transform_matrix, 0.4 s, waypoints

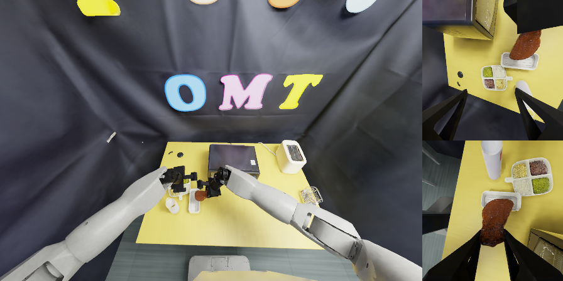R 458 82 178, -15 45 -88, 99 14 -9, 41. L 507 222 262, 35 -16 -92, -94 -9 -34, 89. Base. Camera 161 59 995, 66 0 -75, 0 -100 0
right matrix: -0.084 0.985 -0.148 0.458 0.881 0.143 0.451 0.082 0.465 -0.093 -0.880 0.178; gripper: 0.041
left matrix: 0.029 -0.937 0.347 0.507 -0.983 -0.090 -0.161 0.222 0.182 -0.336 -0.924 0.262; gripper: 0.089
base: 0.000 0.000 0.000

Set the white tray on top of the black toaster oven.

right matrix: 0.065 0.997 0.043 0.454 0.827 -0.078 0.557 0.027 0.559 0.000 -0.830 0.182; gripper: 0.000
left matrix: -0.217 -0.943 0.254 0.485 -0.974 0.191 -0.125 0.206 0.069 -0.274 -0.959 0.250
base: 0.000 0.000 0.002
